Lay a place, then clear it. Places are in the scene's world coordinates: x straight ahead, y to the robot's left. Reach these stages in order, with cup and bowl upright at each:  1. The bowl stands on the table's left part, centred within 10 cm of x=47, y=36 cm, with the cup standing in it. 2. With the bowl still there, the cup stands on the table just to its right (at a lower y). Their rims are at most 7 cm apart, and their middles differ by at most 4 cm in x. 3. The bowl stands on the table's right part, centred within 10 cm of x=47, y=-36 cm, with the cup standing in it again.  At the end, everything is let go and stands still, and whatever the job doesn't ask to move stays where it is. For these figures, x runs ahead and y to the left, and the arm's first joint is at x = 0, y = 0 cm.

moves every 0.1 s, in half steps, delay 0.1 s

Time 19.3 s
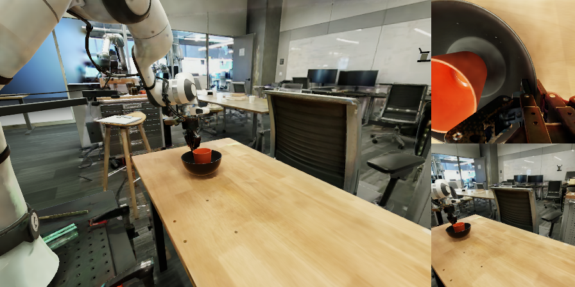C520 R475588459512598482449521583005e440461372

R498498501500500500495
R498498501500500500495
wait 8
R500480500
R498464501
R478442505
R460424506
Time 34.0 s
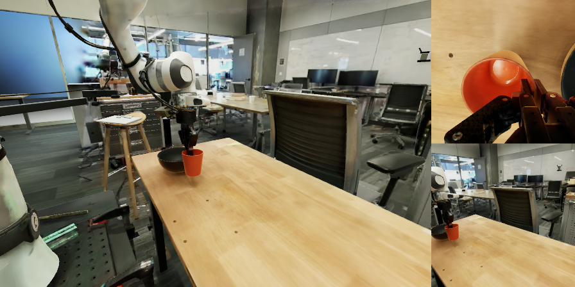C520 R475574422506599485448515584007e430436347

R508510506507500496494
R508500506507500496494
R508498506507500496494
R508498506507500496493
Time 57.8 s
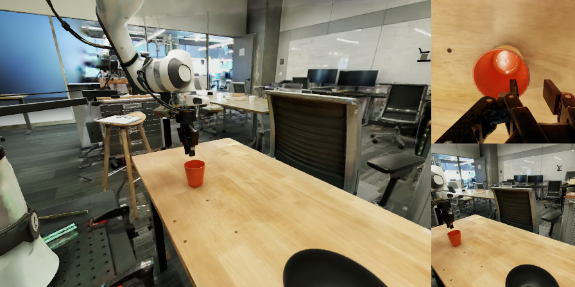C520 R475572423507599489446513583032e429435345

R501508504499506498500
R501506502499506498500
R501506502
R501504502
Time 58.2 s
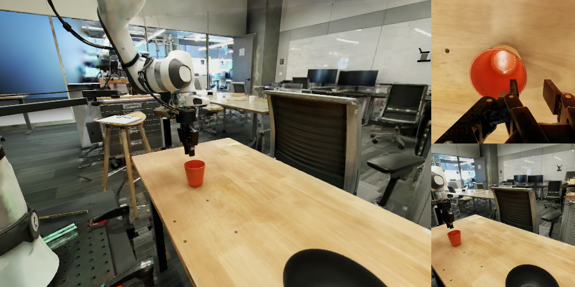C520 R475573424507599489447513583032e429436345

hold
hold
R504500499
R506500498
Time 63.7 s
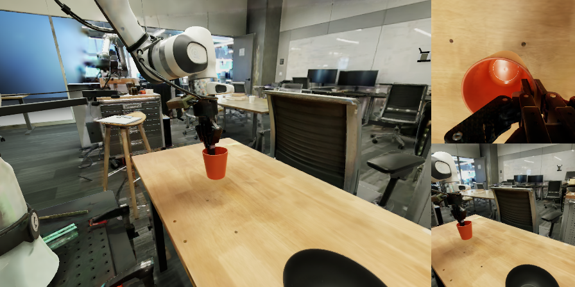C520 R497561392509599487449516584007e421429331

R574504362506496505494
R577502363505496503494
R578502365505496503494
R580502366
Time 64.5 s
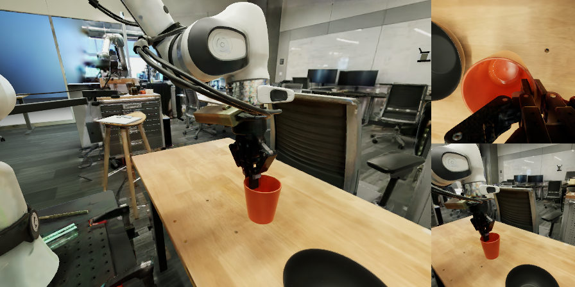C520 R521560346509599487449516585006e424429322

R599514379
R599518388
R589520403
R583520418
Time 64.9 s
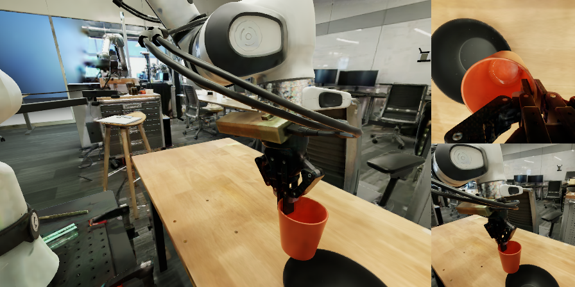C520 R533560325508599487449515585006e430430319

R572518436
R564518449
R546516471
R532514490
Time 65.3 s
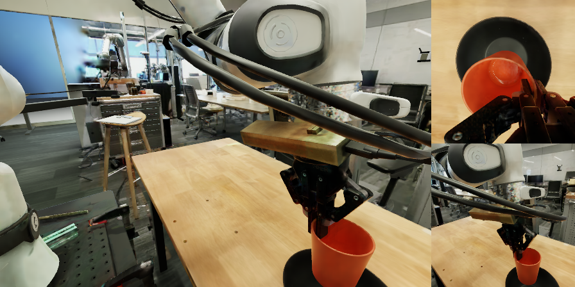C520 R541561313508599487449515584006e436432318

R523514501
R519512507
R516510505
R516510505
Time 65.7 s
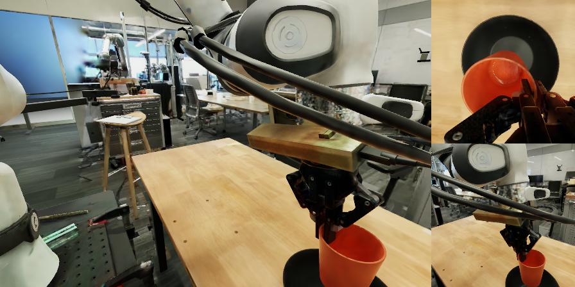C520 R542561312508599487448515584006e438433318

R516510504
R511508503
R506506500
hold
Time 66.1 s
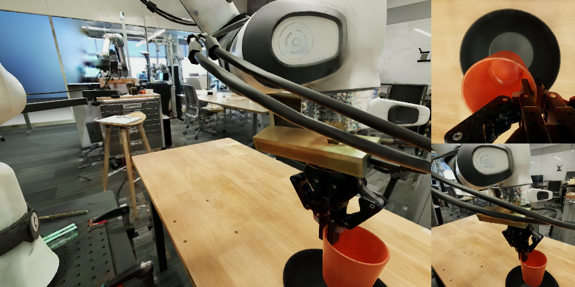C520 R544562313508599489447514584006e440434319

hold
R498496501
R496496501
R496496501
R496496499
R496496499
R496496501
R496496501
R496496501
R496496501
R496496499
R496522499
R496548499
R496578501
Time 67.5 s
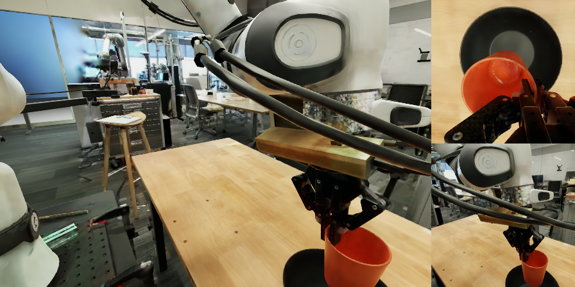C520 R544563313508599489447514584006e441435319

R503600501
R506604500
R509598501
R511576501
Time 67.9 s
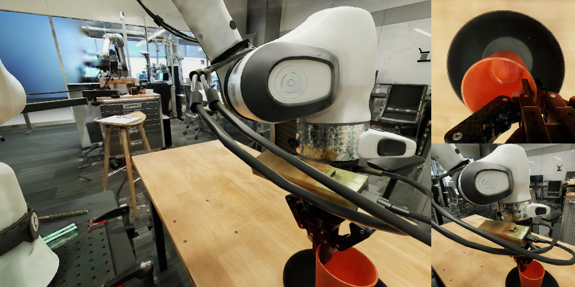C520 R543574313506599488447513584006e446437320

R511558501
R513536500
R513522502
R513516502
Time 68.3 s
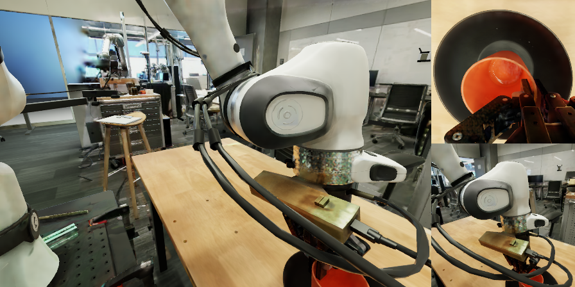C520 R543581313506599488446513583006e450440321

R513514502
R513514502
R513514500
R511514501
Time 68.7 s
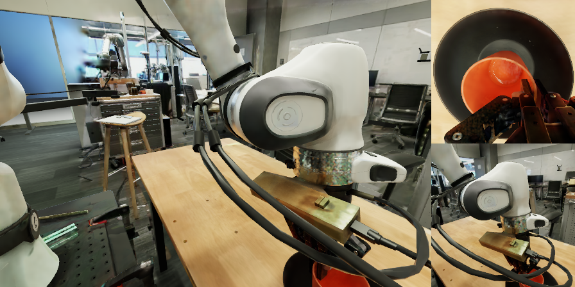C520 R543581313507599488446513583006e451440321

R508512500
R506508500
R504502501
hold
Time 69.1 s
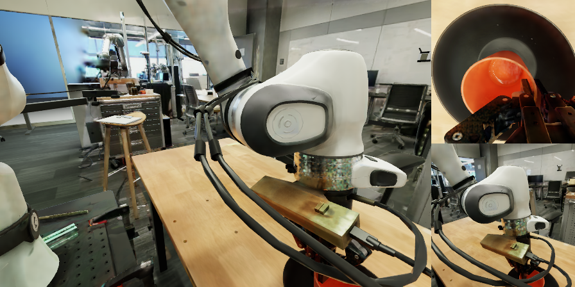C520 R544583313508599488448514584006e452441321

hold
hold
hold
hold
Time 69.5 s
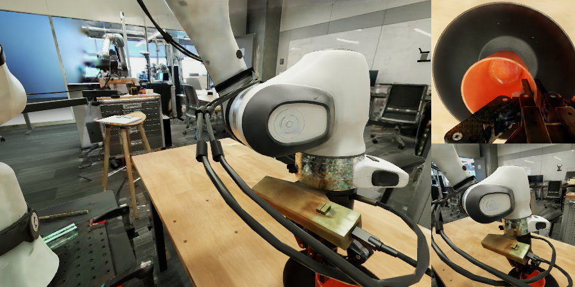C520 R545583313508599489448514584006e452441321

R498500501500500500540
R498500501500500500540
R498500501500500500540
R497500499500500500540
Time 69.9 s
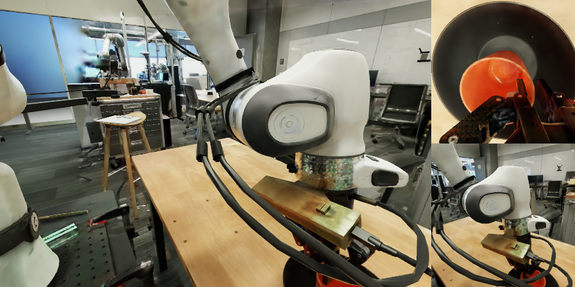C520 R545583313508599489448514584026e452441321

R497500499500500500540
R497500499500500500540
R497500499500500500540
R497500499500500500531
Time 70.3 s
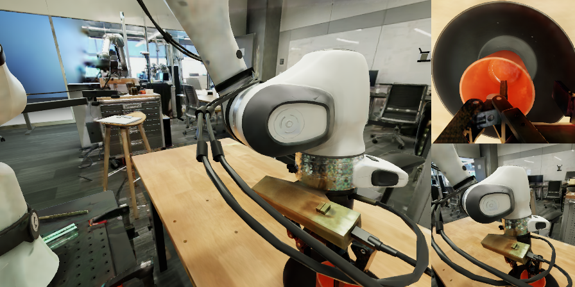C520 R545583313508599489448514584057e452441321

R497500499500500500522
R497500499500500500513
hold
hold
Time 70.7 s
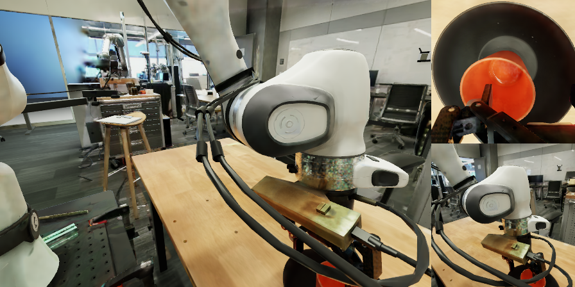C520 R545583313508599489448514584083e452441320

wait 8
R497476503
R495454506
R493418511
R486388515
R478372517
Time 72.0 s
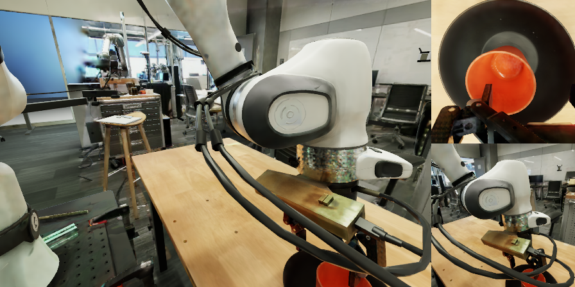C520 R546578313509599489448514584083e449439320

R474370518
R471390515
R473412513497500505500
R475448508495500506500
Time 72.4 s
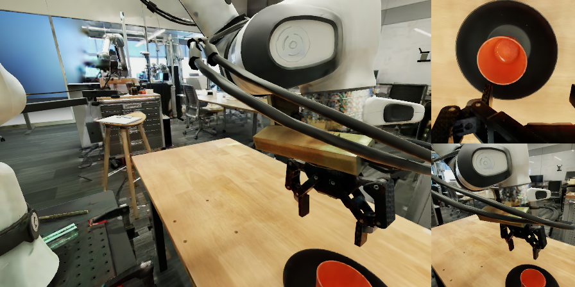C520 R545560315510599490448514584083e439434319

R478474505495500506500
R482490501495500506500
R483496499495500506500
R485496498495500506500
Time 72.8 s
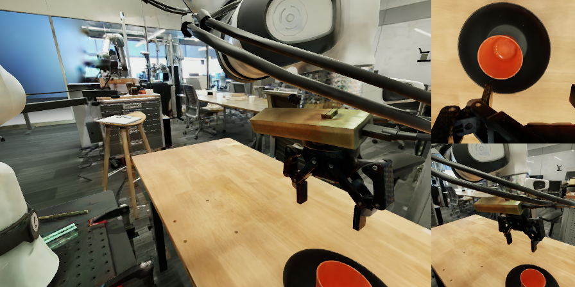C520 R544556316510599490448514584083e435432318

R487494500495500506500
R490492501
R496492499
R499494498
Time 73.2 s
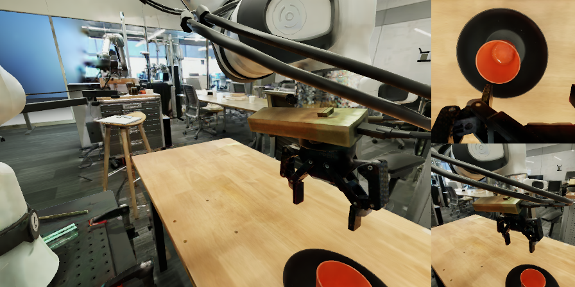C520 R542556316508599489448514584083e435432318

R501496497
R503498497
R503500497
R503502497
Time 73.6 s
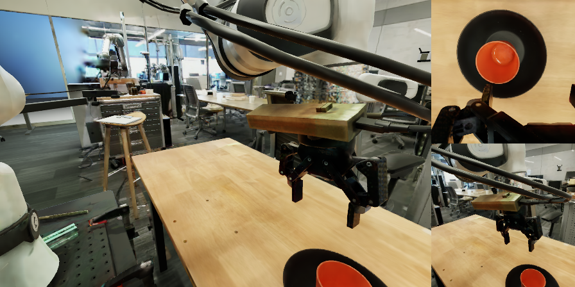C520 R542555316508599488448514584083e434432318

R503502497
R504502499
hold
hold
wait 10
